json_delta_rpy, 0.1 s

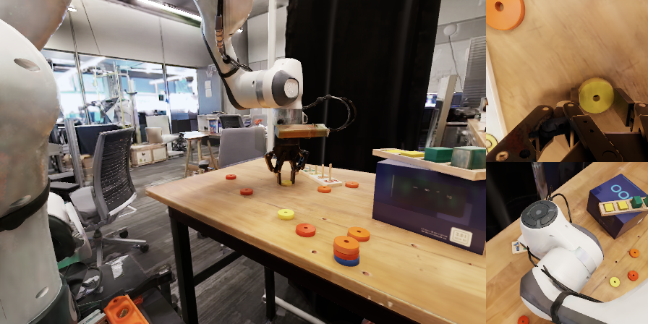R 622 154 15, -1 0 -100, -85 52 0, 36. Camera 62 -304 232, 63 75 -21, 76 -65 -3

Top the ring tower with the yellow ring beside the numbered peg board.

{"arm": {"position": {"x": -2.1, "y": -2.3, "z": 5.4}, "grip": 0.00}}
